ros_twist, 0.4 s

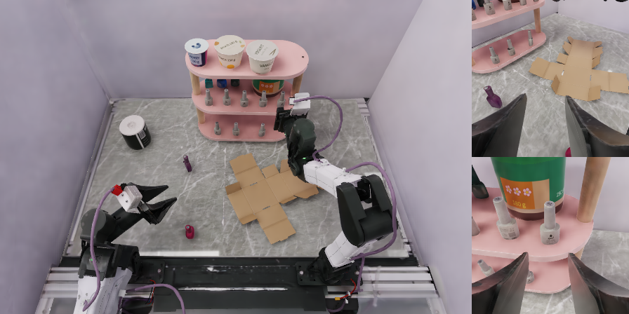R 474 -180 239, 99 11 3, 11 -99 1, 47. L 165 174 233, 65 -75 9, -75 -66 -1, 45. Camera -187 -25 966, 54 1 -84, 1 -100 0

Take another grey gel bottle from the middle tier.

right_twist: {linear: {x: 0.001, y: 0.000, z: -0.001}, angular: {x: 0.00, y: 0.00, z: -0.01}}
right_gripper: {position: 0.047}
left_twist: {linear: {x: 0.001, y: -0.001, z: 0.002}, angular: {x: -0.01, y: -0.01, z: 0.01}}
left_gripper: {position: 0.046}
